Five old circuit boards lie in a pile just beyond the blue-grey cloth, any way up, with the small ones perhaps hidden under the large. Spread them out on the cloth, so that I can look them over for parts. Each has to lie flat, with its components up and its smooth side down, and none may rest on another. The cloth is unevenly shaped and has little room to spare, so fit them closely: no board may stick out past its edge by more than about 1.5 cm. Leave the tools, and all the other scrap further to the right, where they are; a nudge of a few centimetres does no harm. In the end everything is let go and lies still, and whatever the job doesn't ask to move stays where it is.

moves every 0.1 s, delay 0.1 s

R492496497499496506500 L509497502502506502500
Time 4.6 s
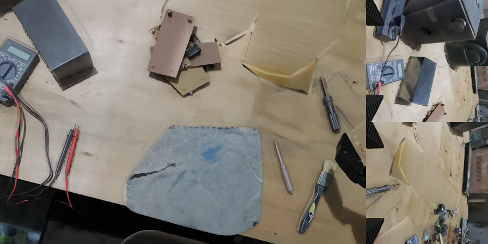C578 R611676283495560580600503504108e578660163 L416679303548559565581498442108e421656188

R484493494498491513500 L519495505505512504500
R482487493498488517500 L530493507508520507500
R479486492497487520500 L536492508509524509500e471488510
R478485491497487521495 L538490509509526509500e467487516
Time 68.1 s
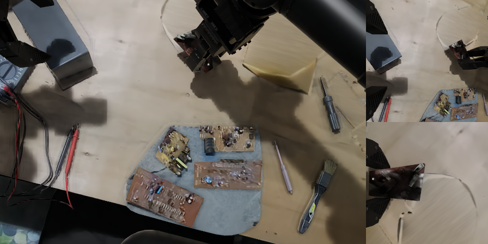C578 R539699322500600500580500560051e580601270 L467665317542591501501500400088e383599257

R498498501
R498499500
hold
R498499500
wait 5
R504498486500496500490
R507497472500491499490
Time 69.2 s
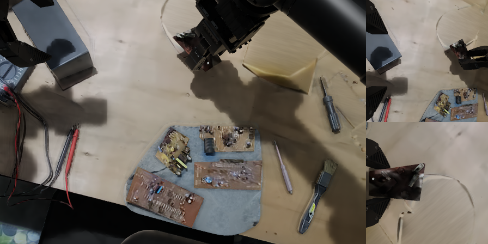C578 R539697321500600501579500561051e582600269 L467665317542591501501500400088e383599257

R512497456499486499490
R513496446499482499490
R515496442499481499490
R514496442499481500490e537490481
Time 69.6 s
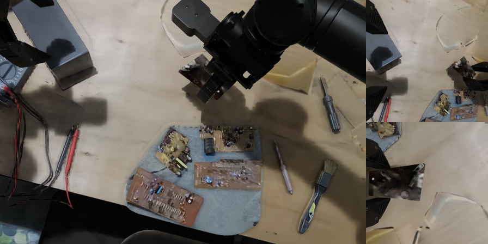C578 R544696303502600500566499576051e596599264 L467665317542591501501500400088e383599257

R515498443500481499490e533489481
R517499443500481498490
R516502442499481499490
R515503442499482499490
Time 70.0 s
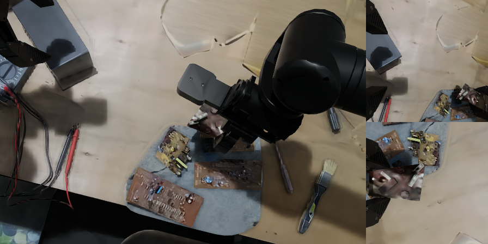C578 R549695281503600500543498590051e609597257 L467665317542591501501500400088e383599257

R514505440499482499490e521497482
R515507441499481499490e518496483
R516509442499481499490
R515510443499482499490
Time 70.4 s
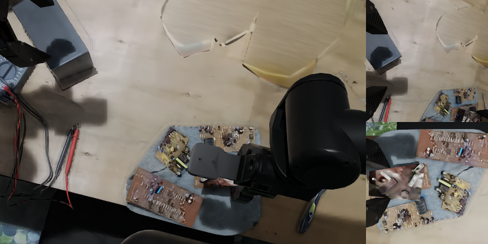C578 R555697258504600501518498598051e617598250 L467665317542591501501500400088e383599257

R511519455499487499490
R507527470499492499490e502510497
R504530483499497500490e497507502
R503528492
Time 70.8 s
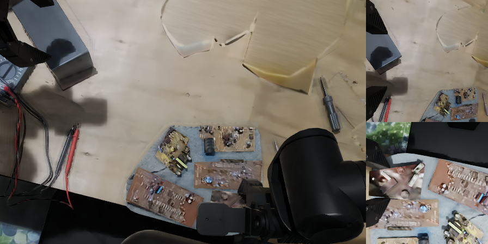C578 R559705244504600502503498600051e620602246 L467665317542591501501500400088e383599257

R503521497
R501516496
R500509497e495500505
R501504498e496497505
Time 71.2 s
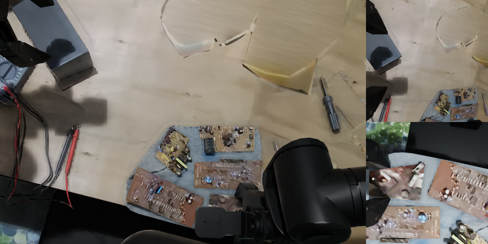C578 R559712243504600502502498600051e619605247 L467665317542591501501500400088e383599257

R502501501500499499514
R501501500499500499511
R501501500499500499509
hold
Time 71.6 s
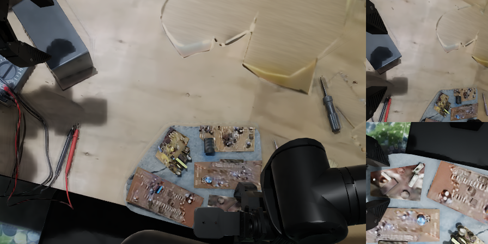C578 R559713242504600501502499600059e618604248 L467665317542591501501500400088e383599257

hold
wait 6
R500489500
R500479500
R500464504
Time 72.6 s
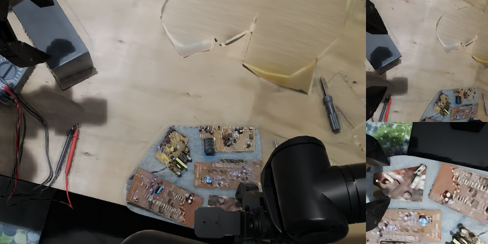C578 R560710242505600500502500600060e619602248 L467665317542591501501500400088e383599257

R501455505502500501500
R511453520504504504500
R521457530504507506500e537464446
R528461539505510507500e540473430
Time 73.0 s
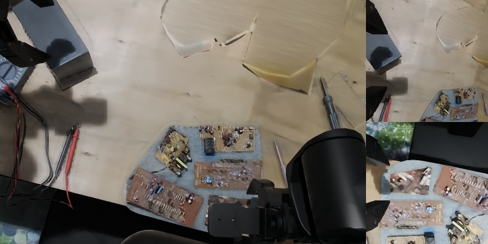C578 R563694245502600499505501600060e625591240 L467665317542591501501500400088e383599257

R530465540505510508500
R533470539505511508500
R534473538504511508500
R535477539504512509500
